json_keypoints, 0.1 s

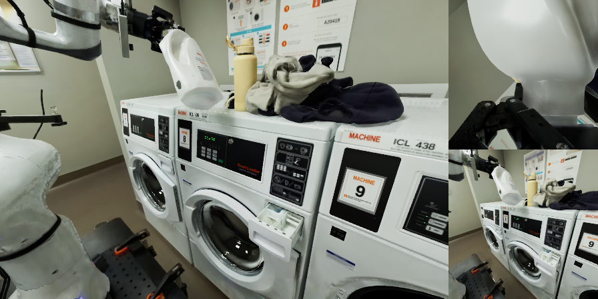R 510 134 271, 78 -53 -32, 20 71 -68, 57. Camera 48 -458 161, 68 62 -39, 66 -75 -5
{"arm": {"points": [415.6, 197.3, 309.4, 502.1, 106.6, 296.7, 517.1, 160.8, 244.4]}}

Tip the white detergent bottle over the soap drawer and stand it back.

{"arm": {"points": [450.1, 210.1, 331.1, 548.9, 151.8, 291.2, 553.0, 183.0, 272.6]}}
